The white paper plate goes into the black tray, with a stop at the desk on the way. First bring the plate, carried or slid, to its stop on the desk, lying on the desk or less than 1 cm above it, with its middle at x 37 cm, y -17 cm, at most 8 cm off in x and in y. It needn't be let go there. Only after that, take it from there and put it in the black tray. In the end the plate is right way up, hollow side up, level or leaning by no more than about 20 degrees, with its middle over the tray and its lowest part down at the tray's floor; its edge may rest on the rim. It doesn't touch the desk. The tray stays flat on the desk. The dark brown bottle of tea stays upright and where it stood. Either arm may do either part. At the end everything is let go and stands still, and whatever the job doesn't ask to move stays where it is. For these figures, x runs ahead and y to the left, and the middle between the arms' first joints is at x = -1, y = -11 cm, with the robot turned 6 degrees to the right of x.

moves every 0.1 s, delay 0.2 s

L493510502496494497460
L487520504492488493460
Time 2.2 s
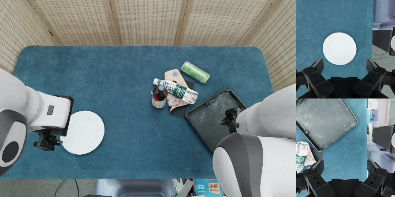C569 R560639269498600500494500400085e556554151 L436637276500600501496501400085e430554158

L482528506490485491460
L484525508491485491460
L487522506492486492463
L485523506491486492473
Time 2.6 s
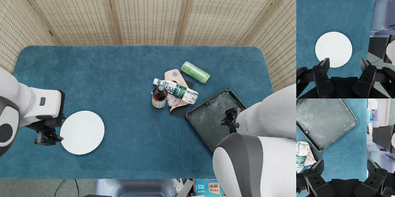C569 R560639269498600500494500400085e556554151 L430647277511599490515489402052e430550168

L484525507491485492483
L485525507491485491493
L486524507491486491500
L485524506491486491500
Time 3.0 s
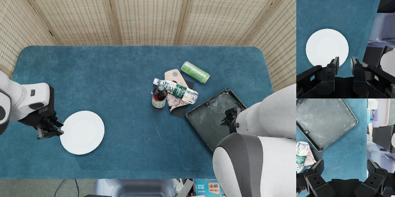C569 R560639269498600500494500400085e556554151 L424657278526595482534473410025e429547183

L485524507491486492500
L485523507491486492500
L486523506491486491500
L486524507491485491500
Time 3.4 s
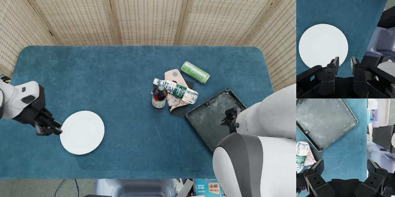C569 R560639269498600500494500400085e556554151 L418667280542588477548458423025e426547199

L485525507491485491500
L486524507491486491500
L486524507491486491500
L485525507491486492500
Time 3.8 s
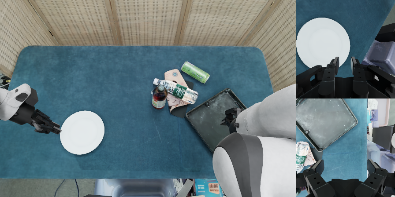C569 R560639269498600500494500400085e556554151 L412677282557579477556442441025e421551216

L485525506491486492500
L486525507491486491500
L486525507491485491500
L485525507491485491500
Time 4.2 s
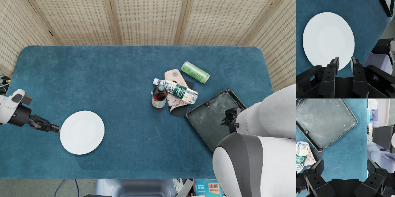C569 R560639269498600500494500400085e556554151 L406688284571568481559429462025e415559231

L487523506492487492500
L489519506493489493500
L492515505494491495500
L496507504497495497500
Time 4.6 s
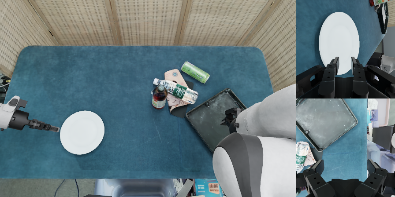C569 R560639269498600500494500400085e556554151 L401697286581558489556419483025e408568241

L497506503498497498500
L497507503498496497500
L496510502497495497500
L495510501497496497500
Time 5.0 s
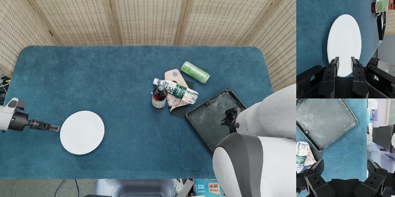C569 R560639269498600500494500400085e556554151 L399700287584554492554416490025e405572245

L497506503498497498500
L497505503498496498500
L497507502498496498500
L497506501498497498500
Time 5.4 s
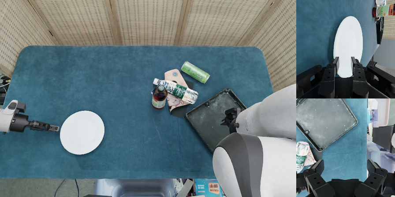C569 R560639269498600500494500400085e556554151 L398703287586552495551414496025e402576247

L499503502
hold
hold
hold
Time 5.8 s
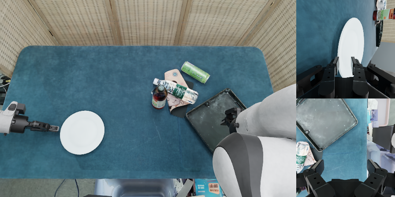C569 R560639269498600500494500400085e556554151 L397705288586550496550413498025e401578248

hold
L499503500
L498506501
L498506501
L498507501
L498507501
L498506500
